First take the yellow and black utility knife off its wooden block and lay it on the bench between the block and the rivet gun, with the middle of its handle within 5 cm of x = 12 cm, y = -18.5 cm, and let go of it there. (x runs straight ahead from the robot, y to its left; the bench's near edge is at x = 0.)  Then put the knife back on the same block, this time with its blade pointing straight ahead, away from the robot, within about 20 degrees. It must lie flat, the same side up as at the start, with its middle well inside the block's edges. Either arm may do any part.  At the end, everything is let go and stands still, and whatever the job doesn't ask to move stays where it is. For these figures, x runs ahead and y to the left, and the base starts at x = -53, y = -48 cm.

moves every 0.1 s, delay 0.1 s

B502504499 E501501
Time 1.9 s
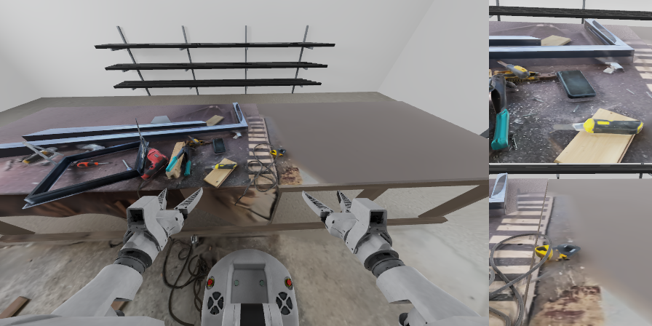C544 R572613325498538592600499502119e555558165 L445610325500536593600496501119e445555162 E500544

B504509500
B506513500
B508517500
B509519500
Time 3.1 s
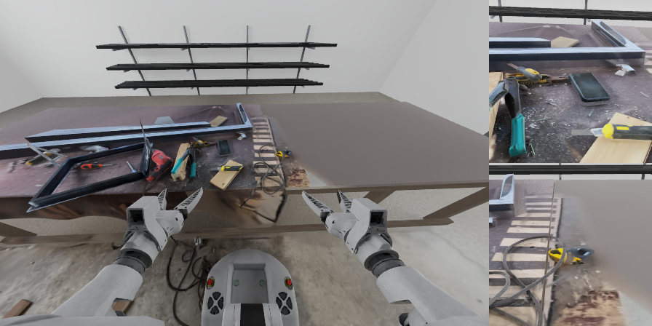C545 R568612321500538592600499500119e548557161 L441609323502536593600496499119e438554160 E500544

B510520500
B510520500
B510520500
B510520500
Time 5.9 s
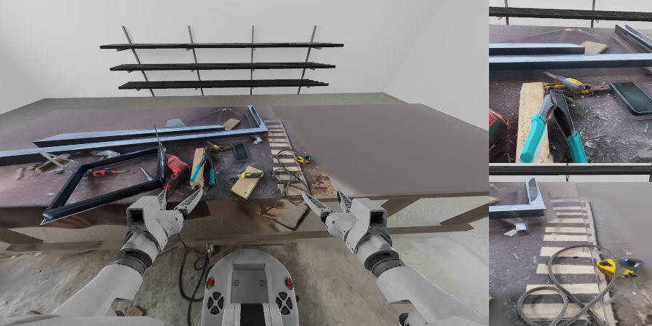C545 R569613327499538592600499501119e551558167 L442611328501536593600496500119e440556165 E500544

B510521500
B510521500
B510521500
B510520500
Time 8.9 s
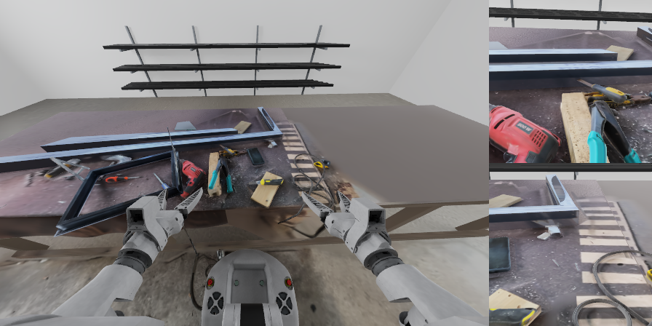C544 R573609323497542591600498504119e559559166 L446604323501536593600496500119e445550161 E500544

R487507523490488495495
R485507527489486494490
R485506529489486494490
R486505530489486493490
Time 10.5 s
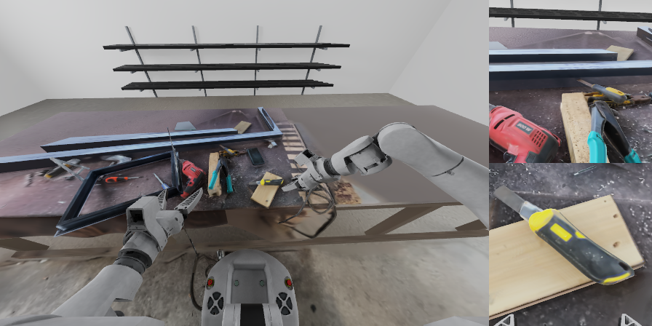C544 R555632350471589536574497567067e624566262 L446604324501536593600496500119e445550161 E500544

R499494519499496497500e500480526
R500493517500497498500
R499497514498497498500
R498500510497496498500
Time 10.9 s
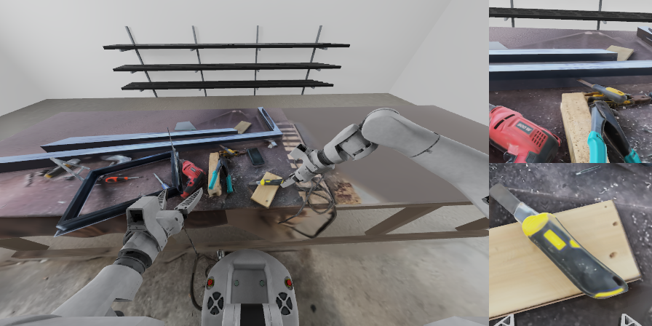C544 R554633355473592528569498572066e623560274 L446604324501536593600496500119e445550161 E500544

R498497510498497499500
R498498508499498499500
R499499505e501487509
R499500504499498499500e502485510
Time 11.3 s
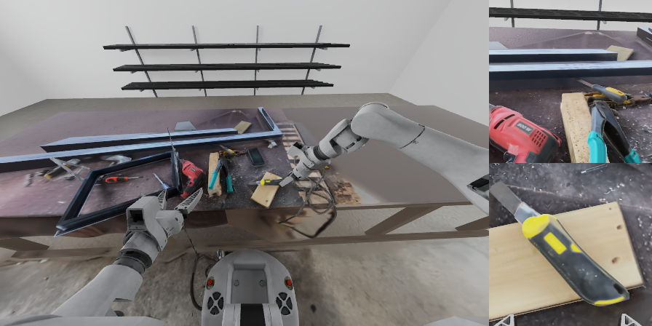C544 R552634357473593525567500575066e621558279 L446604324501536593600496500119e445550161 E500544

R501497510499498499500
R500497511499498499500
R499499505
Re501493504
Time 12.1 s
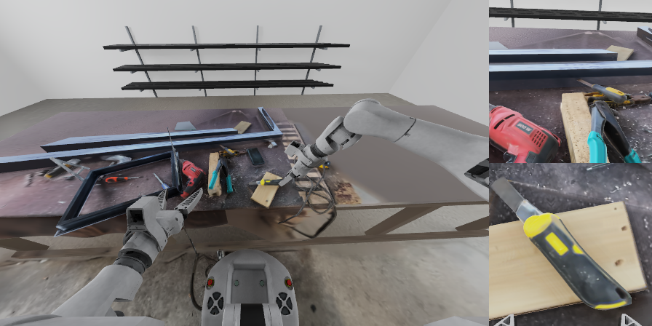C544 R552634359473594522564501577066e621553283 L446604324501536593600496500119e445550161 E500544

hold
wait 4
R498501501500496500500
R496502503500493500500
R492502508500488500500
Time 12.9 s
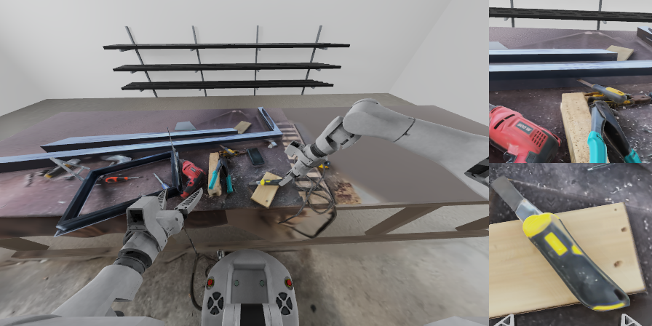C544 R552635359473594520561500580066e621552284 L446604324501536593600496500119e445550161 E500544

R489502512501484500500
R485500515501482501500e496484515
R485501515501481501500e494486516
R486498519502481501500
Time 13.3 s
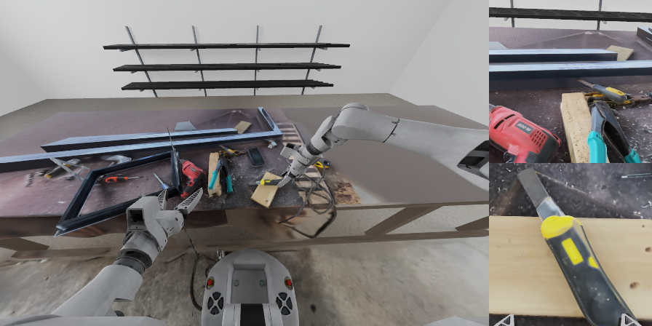C544 R548638362469594512540501592066e619548288 L446604324501536593600496500119e445550161 E500544

R486502515501481501500
R487505511501483500500
R487507510501484500500
R489508507500484501500
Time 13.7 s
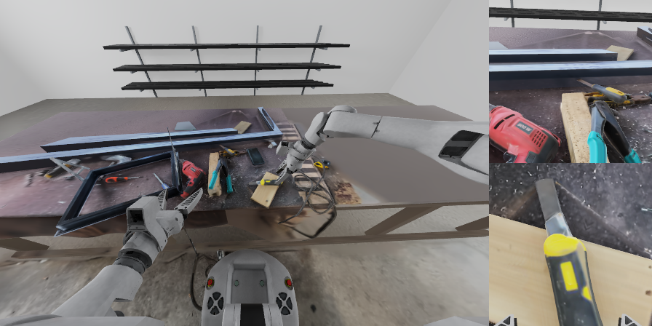C544 R545640367467594506519500598066e616547292 L446604324501536593600496500119e445550161 E500544

R490508506500485501500
R492508505500488500500
R492509503500489500500
R492514502500494500500
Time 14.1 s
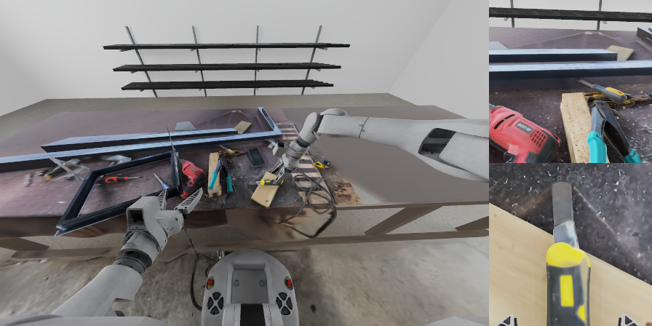C544 R542644369466594500500500600066e611548296 L446604324501536593600496500119e445550161 E500544

R492520501
R494521499
R496519498
R498514498
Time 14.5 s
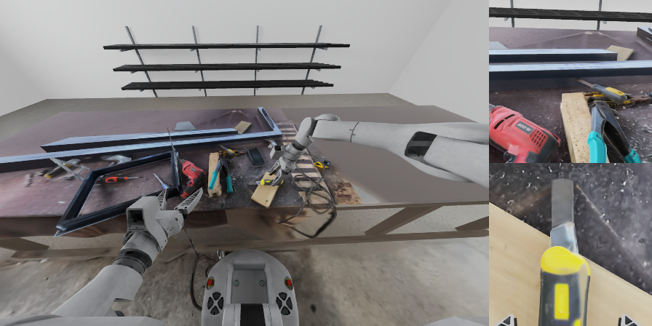C544 R539650370466594499497500600066e608551298 L446604324501536593600496500119e445550161 E500544

R499510498
R499506498500499500495
R499504499500499500495
R500503499500500500490
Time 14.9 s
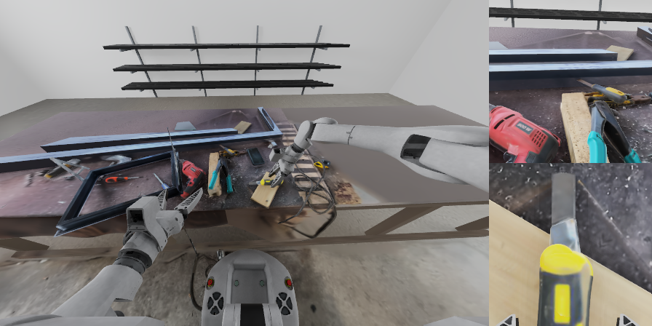C544 R539652370465594499496500600063e607552298 L446604324501536593600496500119e445550161 E500544

R500502498500500500490
R499502498500500500490
R500502499500500499490
R500502499500500499490
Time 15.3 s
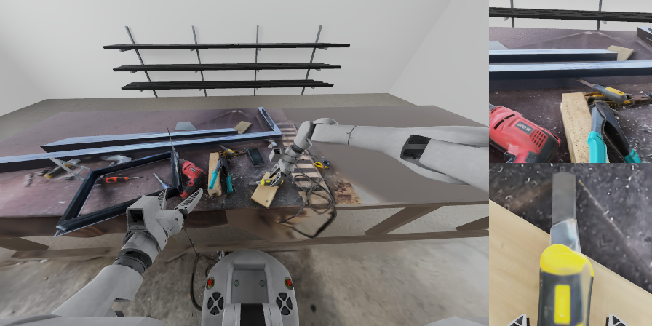C544 R539653370466594499496500600045e607552298 L446604324501536593600496500119e445550161 E500544

R499500499500500500490
R500500500500500500490
R500500501500500500490
R500500501500500500495
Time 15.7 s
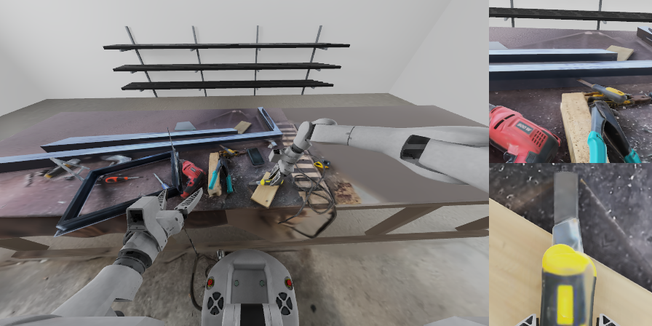C544 R539653369466594499496500600037e607552298 L446604324501536593600496500119e445550161 E500544

R500500500500500500495
R500493500500500500495
R500487500500500500505
R500480501
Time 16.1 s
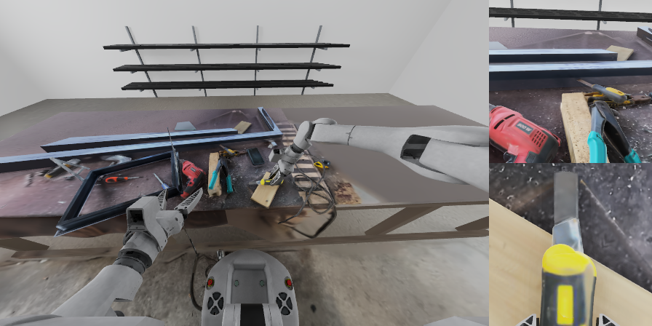C544 R539652369466594499496500600037e607551298 L446604324501536593600496500119e445550161 E500544

R500475501
R499482502
R499490502
R498496501
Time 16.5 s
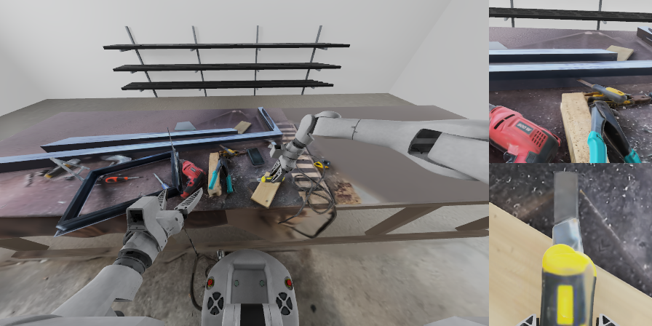C544 R540646369466594499496500600037e609549298 L446604324501536593600496500119e445550161 E500544

R498496501
R498497501
R498497501
R499497501
hold
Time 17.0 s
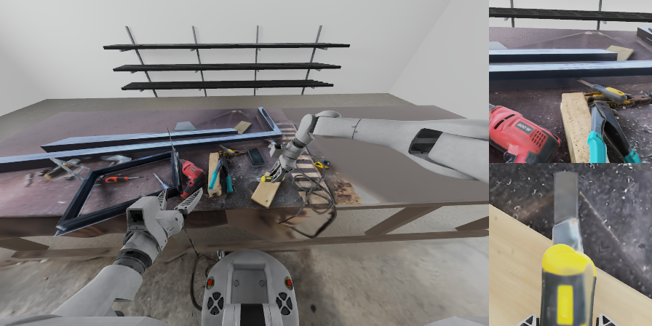C544 R539645369466594499496500600037e609549298 L446604324501536593600496500119e445550161 E500544

hold
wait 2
R497498500500503500500
R494495499500507500500
R488497499500513500500
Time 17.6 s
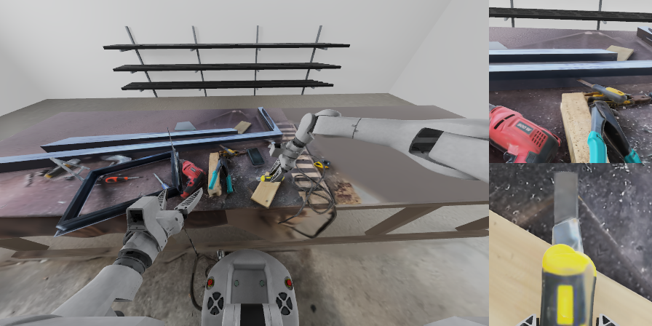C544 R538644369466594500499500600037e609549298 L446604324501536593600496500119e445550161 E500544

R484500498500518500500
R483503496500519499500
R484505494499519499500
R482505493499519499500
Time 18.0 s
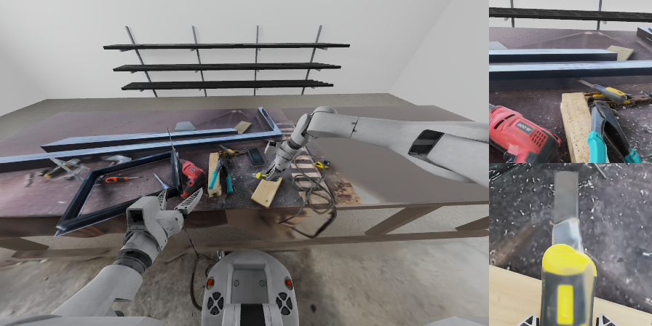C544 R532642370466594509524499597037e607551298 L446604324501536593600496500119e445550161 E500544

R482506493499519499500
R482508491499518499500
R482509490498518500500
R480511487498518500500
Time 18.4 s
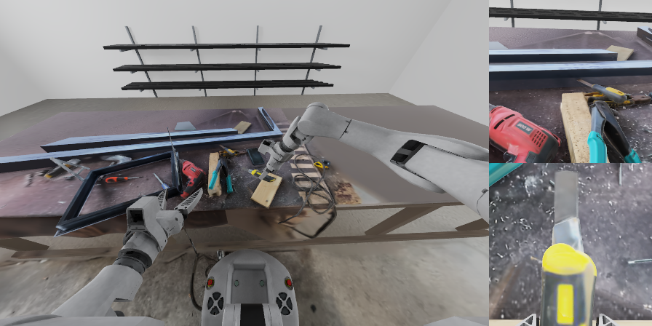C544 R525641371470593519551499586037e600559298 L446604324501536593600496500119e445550161 E500544

R480512488498519499500
R482505496500521499500
R480501499500524499500
R478503496499526499500e479514499
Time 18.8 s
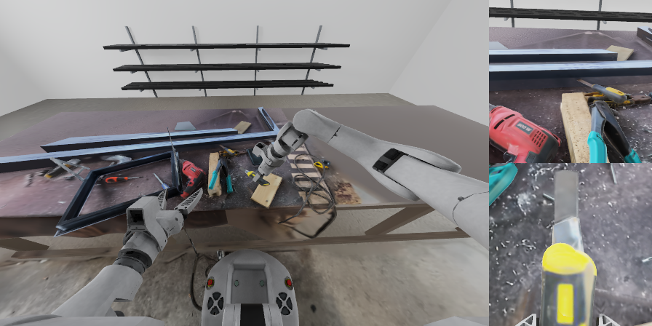C544 R518643369474593524568500573037e593565298 L446604324501536593600496500119e445550161 E500544

R476504493499527499500
R480504496499528498500
R484499502500527498500
R487490513503525499500e505434534
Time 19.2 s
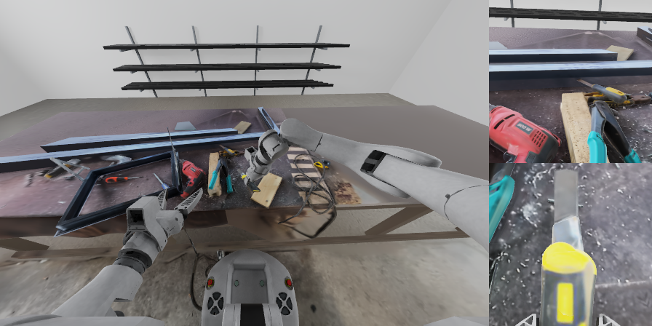C544 R509647363483595526586502550037e589564301 L446604324501536593600496500119e445550161 E500544

R486484519505524500500e492435533
R482482519505520501500
R481485514504516500500
R488500505502512499500e477478513
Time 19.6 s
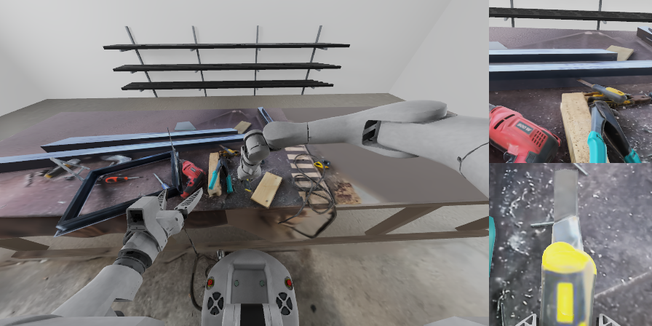C544 R503645365492594532598501521037e587544311 L446604324501536593600496500119e445550161 E500544

R490504506502509499500
R493513504502506500500
R498522500501504500500
R502526498e490498502
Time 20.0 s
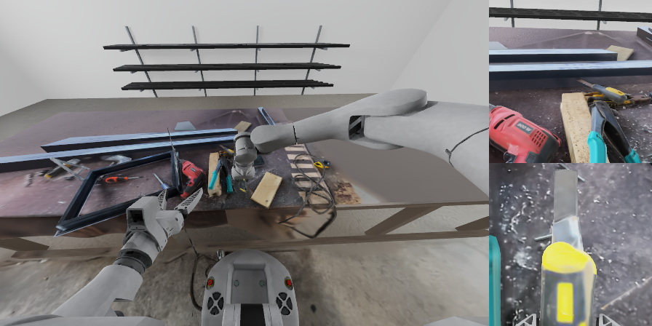C544 R499647367496594534599501510037e580541314 L446604324501536593600496500119e445550161 E500544

R502524499e489493504
R499511504
R500507503
R502505500500500499523e495494502
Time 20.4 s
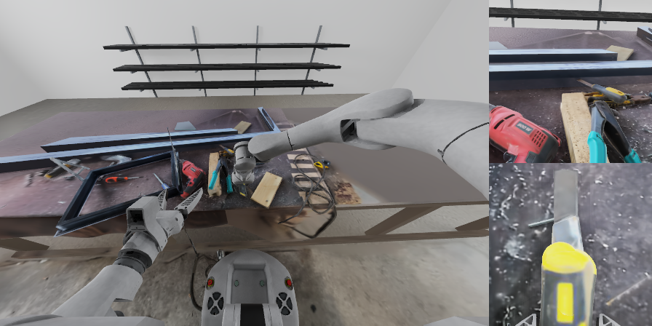C544 R499655366496594534600501509037e577540314 L446604324501536593600496500119e445550161 E500544

R503504500500500499523e496493502
R501500503501500499515
R503501502
R503502500
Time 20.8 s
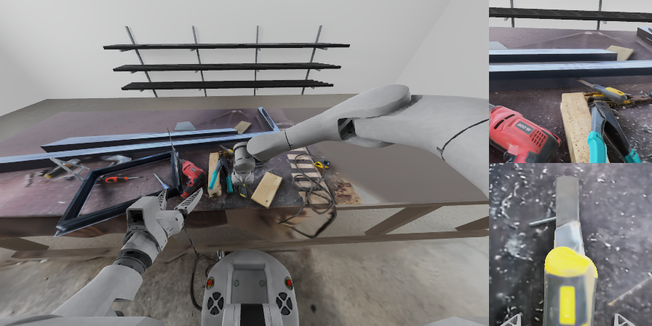C544 R498655366496594534600501509058e576539315 L446604324501536593600496500119e445550161 E500544

R504502500
R503502500
R502496499
R501490498
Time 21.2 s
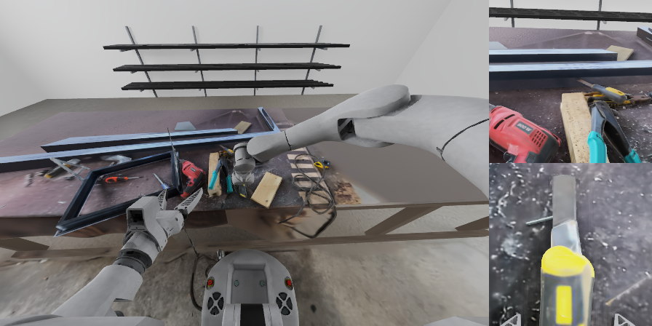C544 R499655366497594534600500509058e577538315 L446604324501536593600496500119e445550161 E500544

R500478496
R499469495e503466505
R498472496e501464505
R498477500
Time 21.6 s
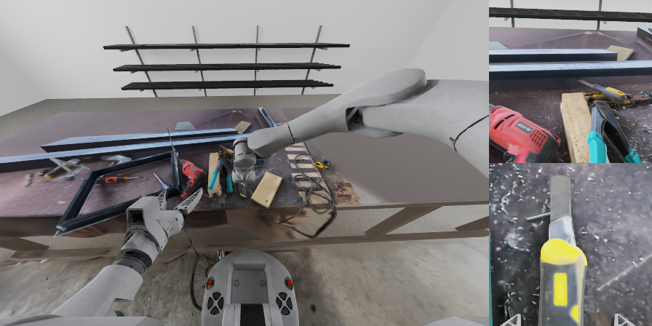C544 R500648363498594533600499508058e578532316 L446604324501536593600496500119e445550161 E500544

R498488500
R500496500
hold
hold
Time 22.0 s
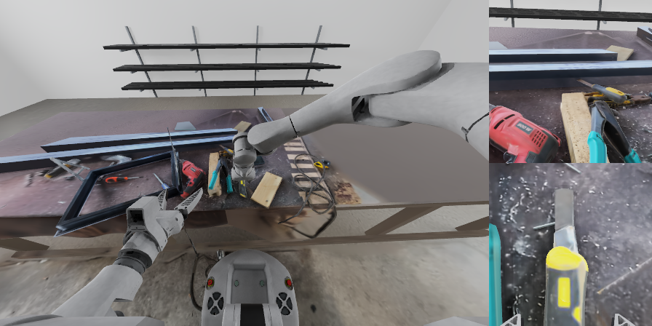C544 R500644363497594534600500509058e577528317 L446604323501536593600496500119e445550161 E500544

hold
R498507503
R497515506
R497523506
R498527505e489510500
R498524502e490507500
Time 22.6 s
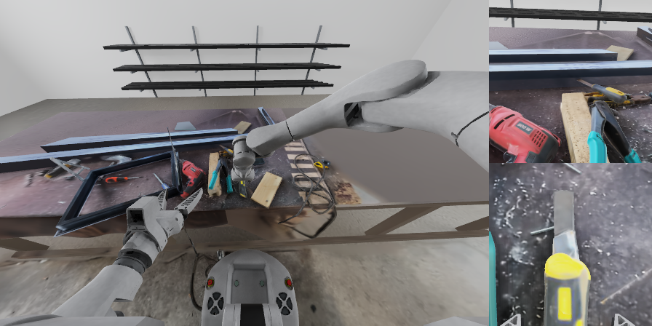C544 R499650366497594535600500508058e576530317 L446604323501536593600496500119e445550161 E500544

R497519501
R499514500
R500510500
R499506500500499500495
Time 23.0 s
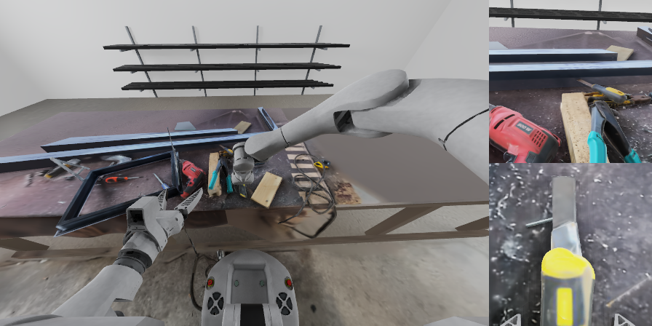C544 R499656367497594534600500508058e573533316 L446604323501536593600496500119e445550161 E500544

R499503500500499500495
R500502499500499500490
R500502499500499500490
R500502499500499500490
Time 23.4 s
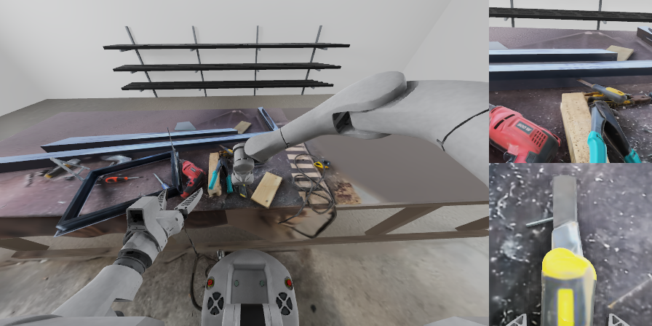C544 R499657367497594534600500508047e573534316 L446604324501536593600496500119e445550161 E500544

R500502500500499500490
R500502499500500500490
R500501500500500500490
R500501500500500500495
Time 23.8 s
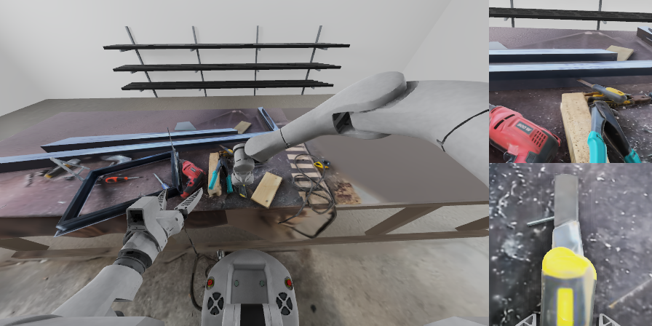C544 R499657367497594535600500509037e573534316 L446604324501536593600496500119e445550161 E500544

R500501500500500500495
R500492500500500500495
R500483500500500500505
R500473500
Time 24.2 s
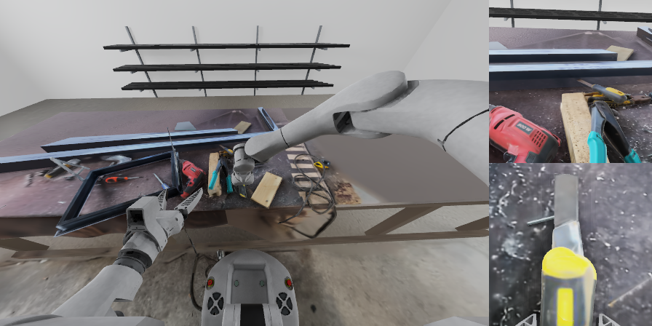C544 R499655366497594534600500509037e573532317 L446604324501536593600496500119e445550161 E500544

R498466501
R498477502
R499490503
R499497500
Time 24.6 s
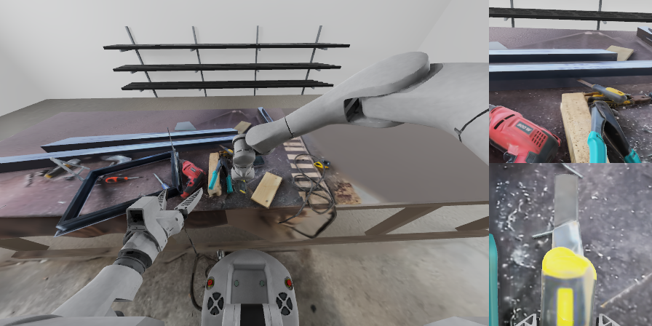C544 R499647367497594535600500509037e575527317 L446604324501536593600496500119e445550161 E500544

R498497500
R498497500
R498497500
R498498500
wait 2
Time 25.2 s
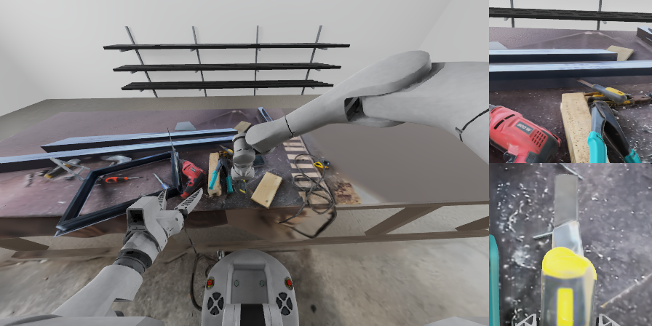C544 R499647367497594535600500509037e576527317 L446604324501536593600496500119e445550161 E500544

hold
R508495499
R516490498500501500500
R528492499500502500500
R537498499500503500500
R535500500500503500500
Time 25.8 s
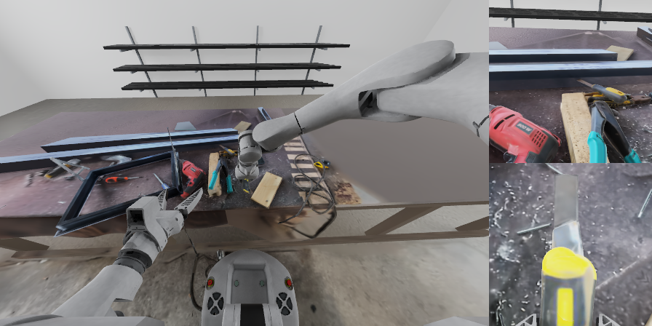C544 R508644364497594534600500508037e583523316 L446604324501536593600496500119e445550161 E500544

R534500500501503500500
R536500500501503500500
R533500499e521487493
R532500500501502500500e520486492
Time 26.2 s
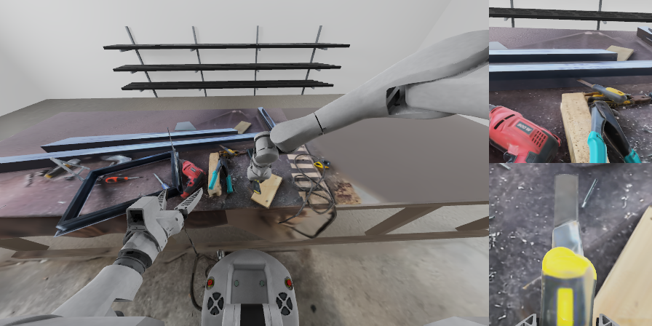C544 R519644363499594534600500505037e591521313 L446604324501536593600496500119e445550161 E500544

R533498500501503500500
R530499500
R524501500
R516509500500501501500
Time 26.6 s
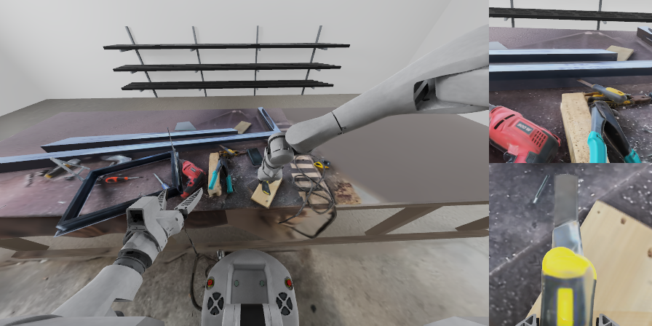C544 R531644362500594534600500502037e599517310 L446604324501536593600496500119e445550161 E500544

R511515500
R507518500e496505502
R504519500e493505504
R501513501
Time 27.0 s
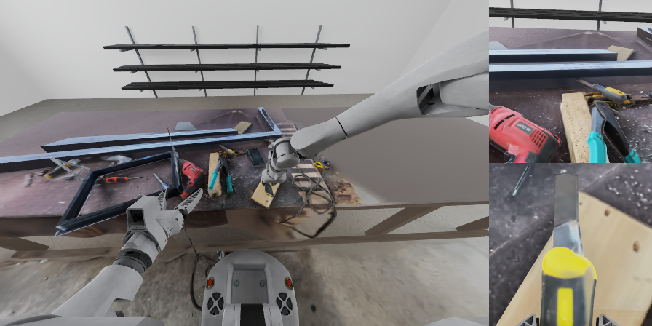C544 R534649362499594534600501502037e600518309 L446604324501536593600496500119e445550161 E500544

R501511500
R502507500500501499529
R502504500501501499529
R503502500501501500519
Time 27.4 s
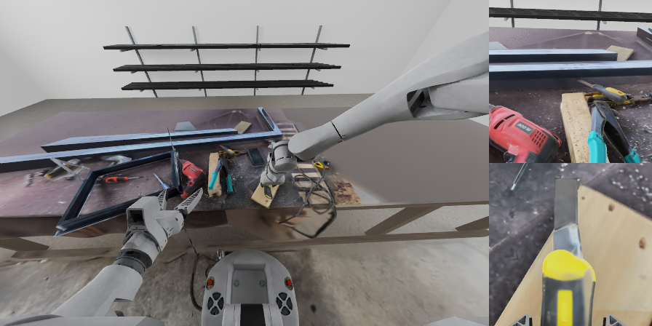C544 R534651363500594535600500501062e599519310 L446604324501536593600496500119e445550161 E500544

R502503499
R503503500
R502503500
R502502501
